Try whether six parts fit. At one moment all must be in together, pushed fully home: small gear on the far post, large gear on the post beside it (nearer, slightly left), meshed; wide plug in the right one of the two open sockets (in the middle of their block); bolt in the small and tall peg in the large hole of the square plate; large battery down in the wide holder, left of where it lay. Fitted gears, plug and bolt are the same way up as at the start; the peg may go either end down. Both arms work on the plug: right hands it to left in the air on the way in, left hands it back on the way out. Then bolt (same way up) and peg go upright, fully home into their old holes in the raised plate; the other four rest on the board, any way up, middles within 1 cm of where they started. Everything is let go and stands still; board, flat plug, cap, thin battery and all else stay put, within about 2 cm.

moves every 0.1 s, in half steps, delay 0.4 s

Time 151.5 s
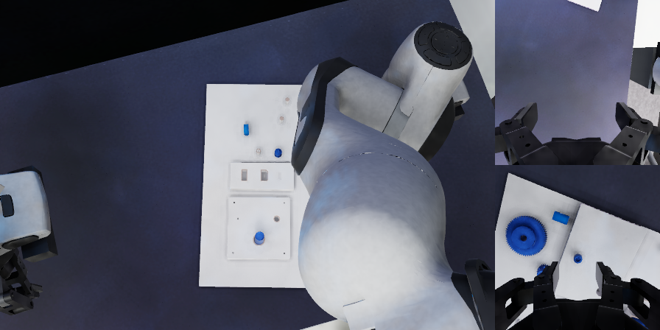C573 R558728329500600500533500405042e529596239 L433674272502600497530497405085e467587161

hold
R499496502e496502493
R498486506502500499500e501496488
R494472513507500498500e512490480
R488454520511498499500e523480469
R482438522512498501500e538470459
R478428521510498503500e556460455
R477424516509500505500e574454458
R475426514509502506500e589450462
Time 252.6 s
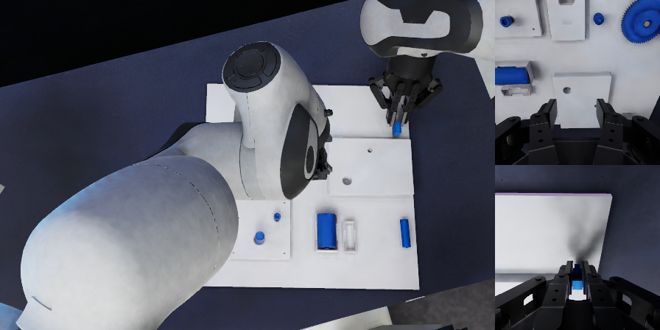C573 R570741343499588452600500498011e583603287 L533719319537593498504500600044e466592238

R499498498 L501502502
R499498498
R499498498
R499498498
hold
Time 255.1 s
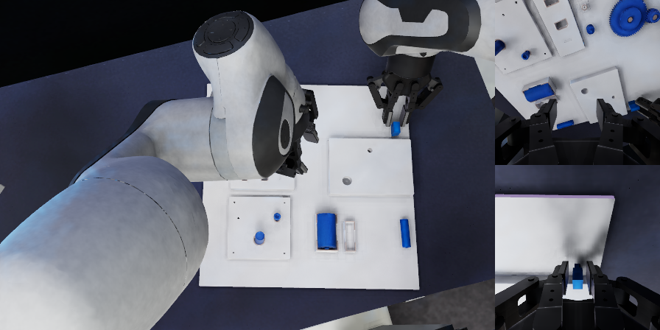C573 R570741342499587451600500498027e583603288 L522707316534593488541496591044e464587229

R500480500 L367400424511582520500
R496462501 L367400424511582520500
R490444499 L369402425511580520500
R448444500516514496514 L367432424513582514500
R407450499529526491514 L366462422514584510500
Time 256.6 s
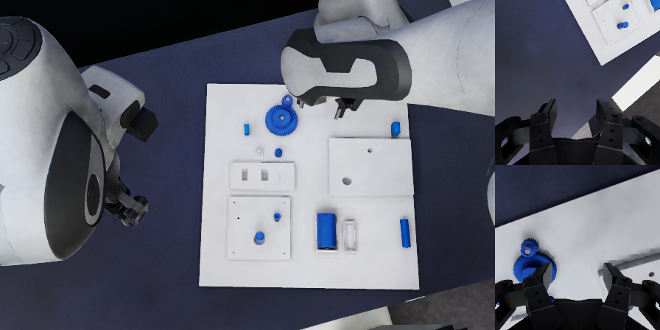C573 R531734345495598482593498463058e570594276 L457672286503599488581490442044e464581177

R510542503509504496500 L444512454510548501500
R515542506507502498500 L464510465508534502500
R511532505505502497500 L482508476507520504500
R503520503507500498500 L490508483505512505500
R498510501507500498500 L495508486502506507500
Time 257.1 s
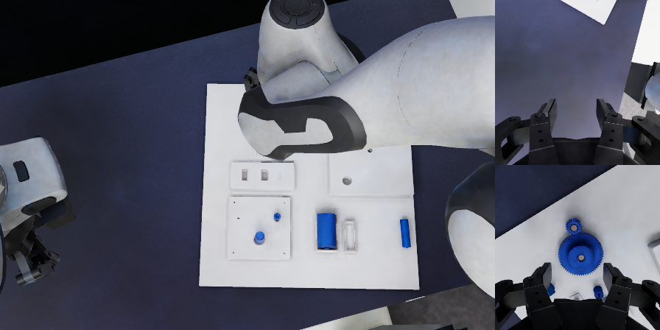C573 R516737343499600498586499448058e562594274 L435673274504600495538494408044e461585164

R495504503507500498500 L495508486502502507500
R498504501507500498500 L495508486502502507500
R497504503507498498500 L494508486502500507500
R498504499 L495506486
R501504498 L499502489
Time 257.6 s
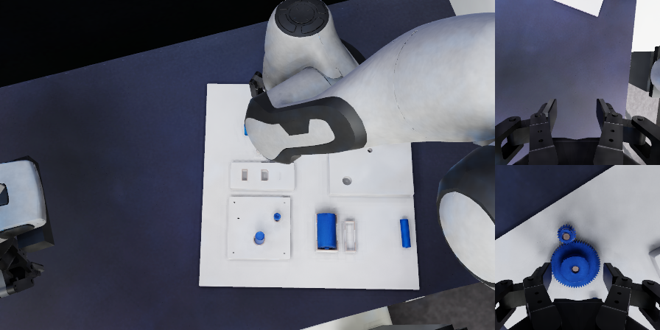C573 R518740343499600497585499448058e562595276 L434673273505600496530495405044e460586161

R501504496 L500500494
R503502497
hold
hold
hold
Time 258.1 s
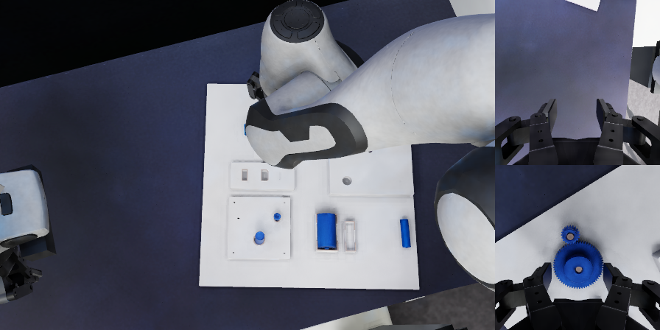C573 R517741344500600500586500448058e561596276 L433674272502600497529496404044e460587159

hold
hold
hold
hold
hold
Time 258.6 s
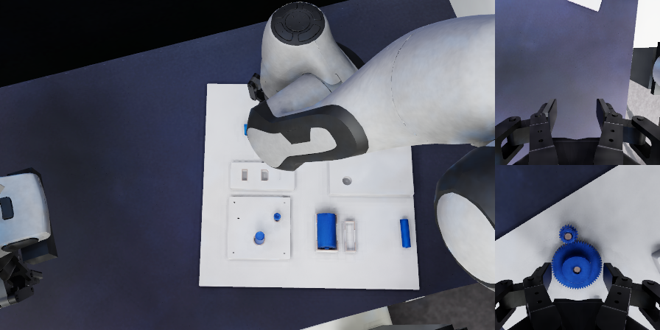C573 R518741343500600500586500448058e561596276 L433674271502600498530497405044e460588158

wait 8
L499496502
L499496502
L499496502
hold
hold
hold
hold
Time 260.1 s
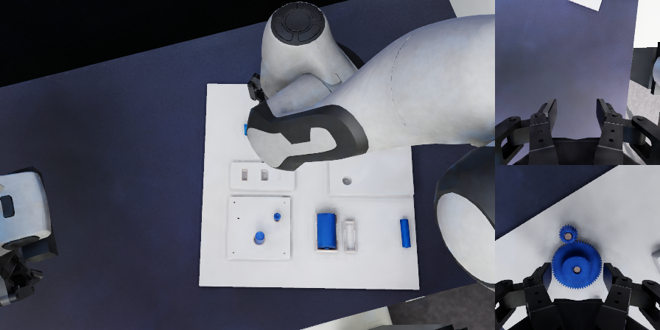C573 R518741343500600500586500448058e561596276 L433674272502600497530497405044e460587158

R500500500500500500460
R500500500500500500460
R500500500500500500460
R500500500500500500460
R500500500500500500469
R500500500500500500469
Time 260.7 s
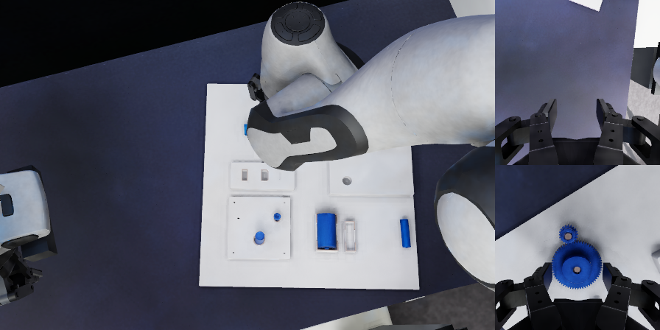C573 R518741343500600500586500448049e561596276 L433674272502600498530497405044e459587159

R500500500500500500469
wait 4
R501490498
R504480495
R504466495
R504454495
R511440497
R518430496
R560442502
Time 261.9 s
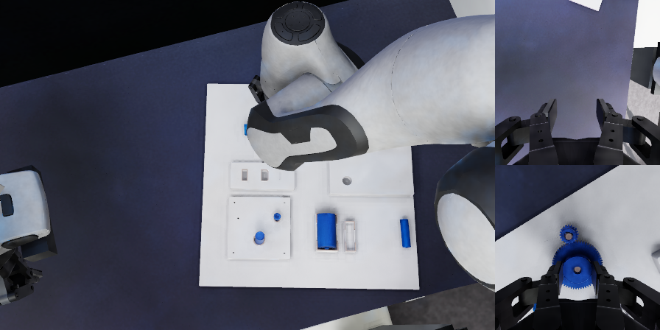C573 R517740344500600501586500448031e562595276 L433674272502600497530497405044e459587159

R602460505
R638482504495502503490
R658496506493502502490
R656502505495500505490
R647502507
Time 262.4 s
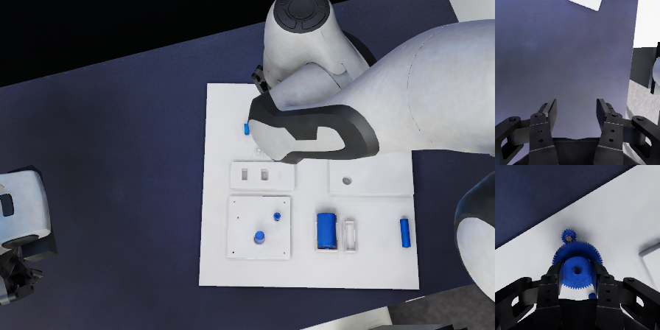C573 R521732346501600503586500448031e564592271 L433674272502600497530497405044e460587159

R617510505
R591518502
R548530499
R516542496
R495546495
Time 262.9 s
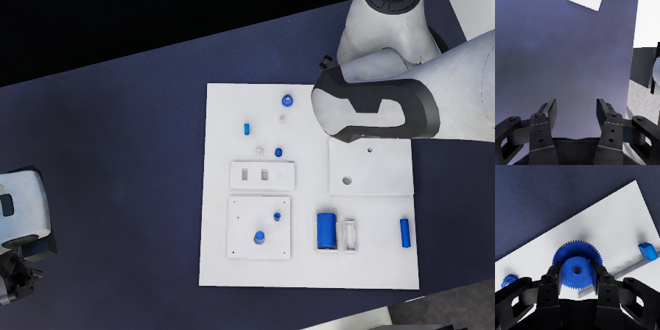C573 R550732349502600500585498448031e572590269 L433674272502600497530497405044e460587159

R490548497
R492538500
R493528502
R495518505
R496512507
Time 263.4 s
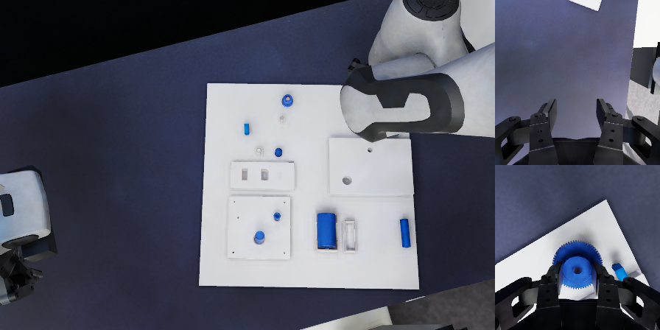C573 R559737349501600501585499448031e575590271 L433674272502600497530497405044e460587159

R496510507
R496510507
R496510505
R496510505
R496508505
R498504506
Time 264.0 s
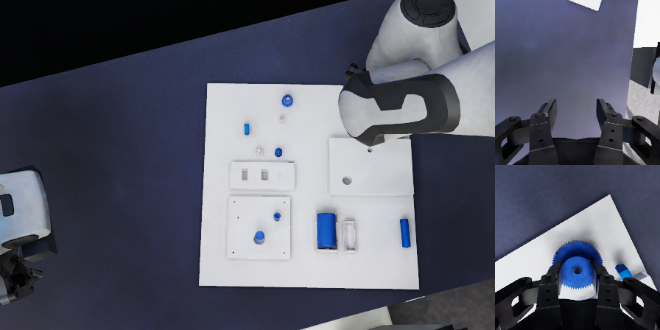C573 R559739348501600500585500448031e576592273 L433674272502600497530497405044e460587159

hold
hold
hold
hold
R501498496
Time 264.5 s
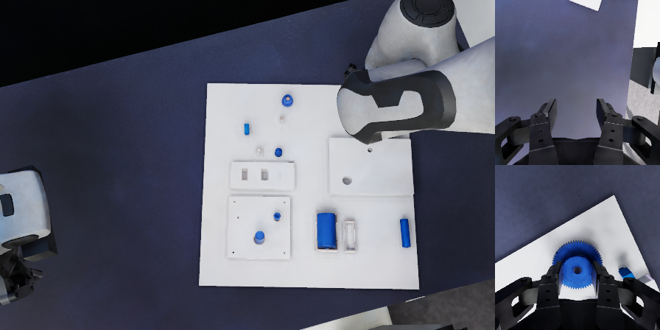C573 R559741349500600500586500448031e575592275 L433674272502600497530497405044e460587159

R501498496
R501498496
R499498496
R501498496
R501498496
R501498496
R501498496
R501498496
R501498496
R501498496
R501502498
R500506500
R500506500
R499504502
R499502502501500498527
R499500502501500498527
R499500502501500498527
R499500502501500498519
R501500502501502498507
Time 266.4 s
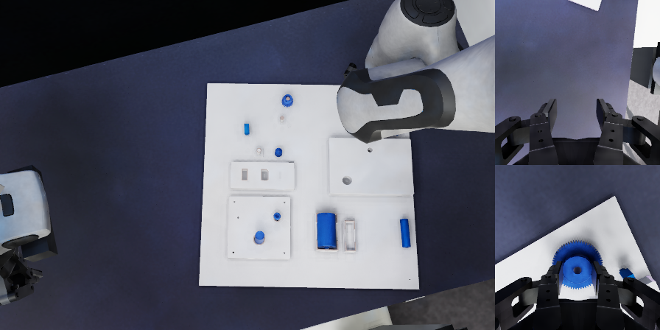C573 R559741349500600500586500448031e575593275 L433674272502600497530497405044e460587159

hold
R501490502
R501478502
R480460505500496500500
R461442506500490500500
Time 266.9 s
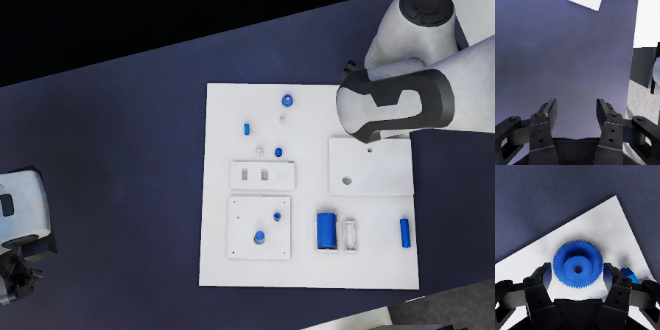C573 R558741349500600500586500448058e575593275 L433674272502600497530497405044e460587159

R412444511500476500500
R374454515500464500500
R348468517500456500482
R339482518498452499482
R359498522499456498483
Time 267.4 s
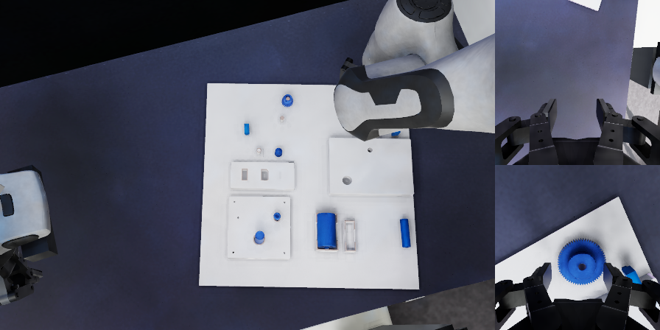C573 R556738350500600500587500451058e574592273 L433674272502600497530497405044e460587159

R379514527499458498500
R426544528499472498500
R464566525497482497500
R494570523497492497500
R504562522
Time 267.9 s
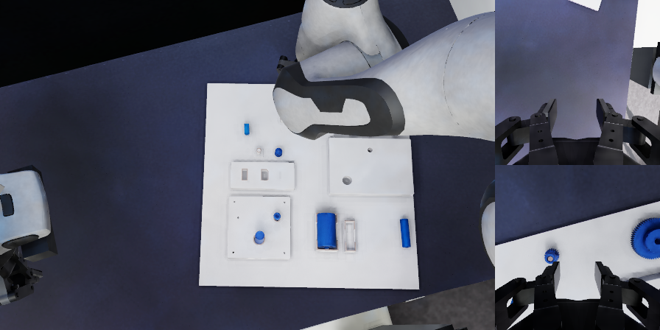C573 R528730351499600501597501474040e568592272 L433674272502600497530497405044e460587159

R504540524
R498522522
R497510520
R495504519
R495506517
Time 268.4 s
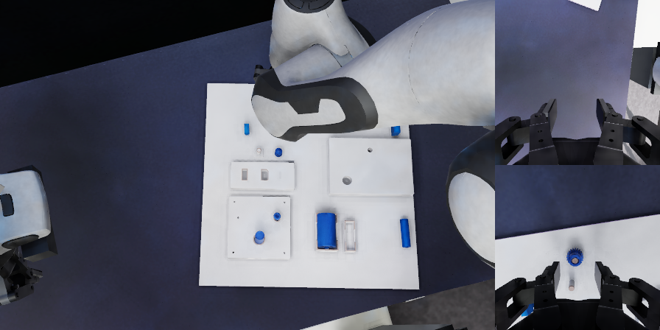C573 R521739352500600499598500482040e564597279 L433674272502600497530497405044e460587159

R498506516
R496508514
R497508510
R498508506
R499506502
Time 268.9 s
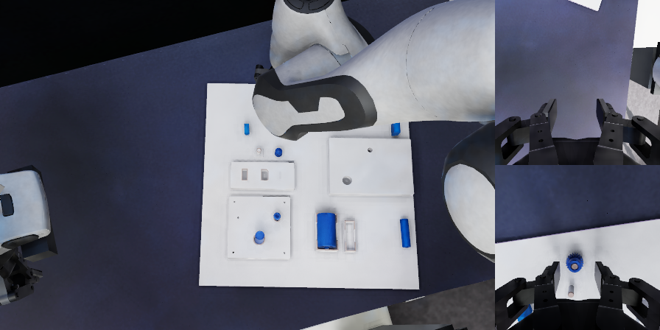C573 R521740353500600499599499483040e564598281 L433674272502600497530497405044e460587159

R502502501
hold
R502496501
R502496501
R502496499
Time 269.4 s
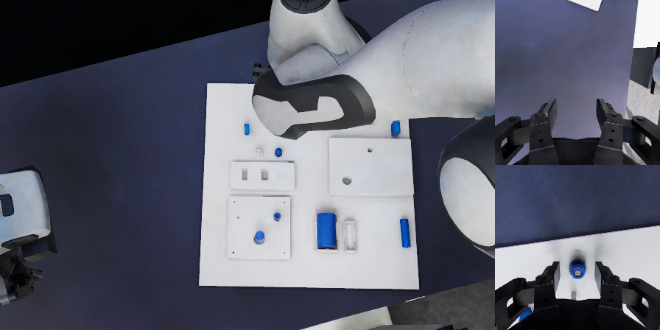C573 R521741354500600500599499483040e564599282 L433674272502600497530497405044e460587159

R502496499
R502496499
R502496499
R501496498
R501496498
R499496496
R499496496
R499496496
R499496496
R501496496
R501496498
R502496499
R502496499
R502498499
R503500497
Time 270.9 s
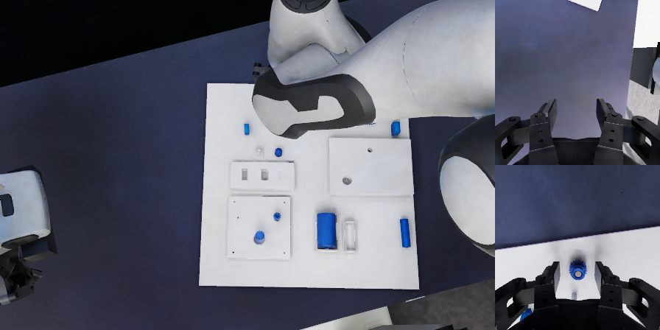C573 R521741355500600500599500483040e564599282 L433674272502600497530497405044e460587159

R503500497500498500460
R501502496500498500460
R501502496500498500461
R501502496500500500476
R501502496500500500486
R501502496500500500486
R501502496500500500486
hold
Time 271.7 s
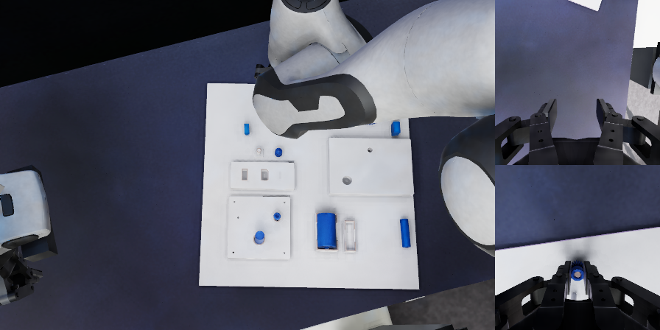C573 R521741355500600500599500483014e564599282 L433674272502600497530497405044e460587159

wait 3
R502492494
R502482492
R502468492
R502456492
R509442490
R516434488
R555450472
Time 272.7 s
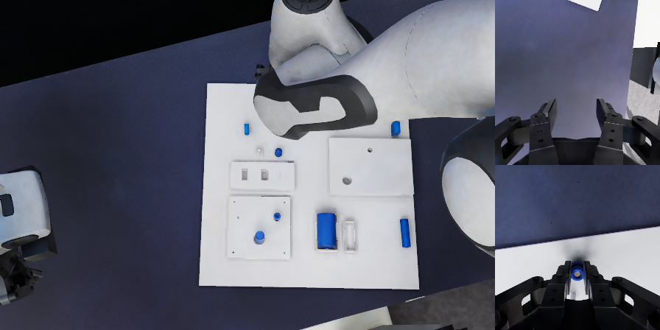C573 R521740355500600501599500483014e564599281 L433674272502600497530497405044e460587159

R591468456
R619488445
R628498442
R607512450
R581520460
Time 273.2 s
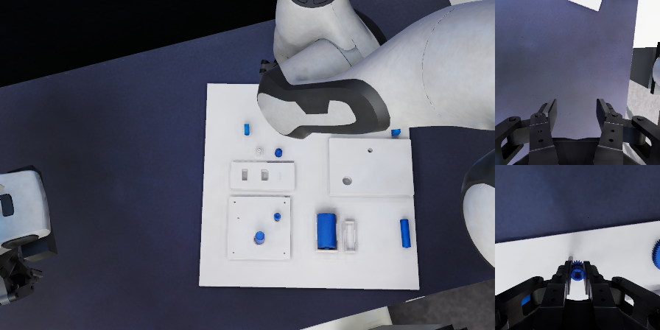C573 R525733353502600502599498484014e567594275 L433674272502600497530497405044e460587159

R542528476
R512534487
R497530497
R491528504
R491524510
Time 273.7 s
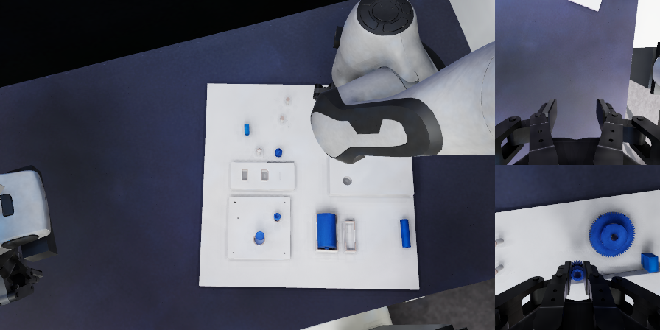C573 R547735342502600500599498484014e573589268 L433674272502600497530497405044e460587159

R492520514
R492520514
R492518514
R492518514
R492518514
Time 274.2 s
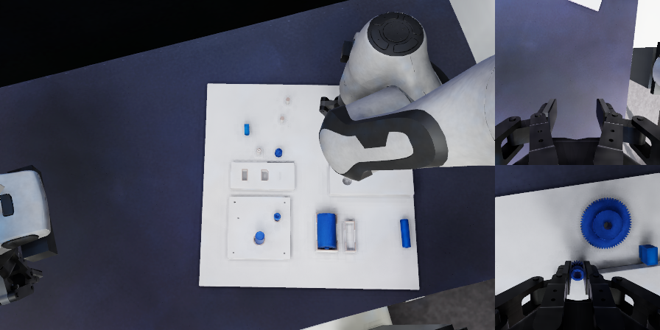C573 R548738338501600501599499483014e573589268 L433674272502600497530497405044e460587159

R492518514
R494514515
R496508515
R496500514
R499496510
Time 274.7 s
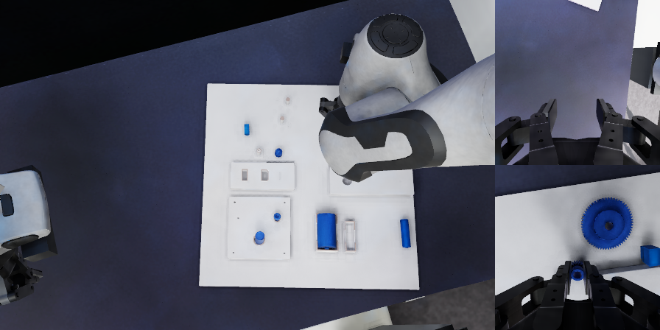C573 R548739338501600501599499483014e573589269 L433674272502600497530497405044e460587159

R500498506
R501496502
hold
hold
hold
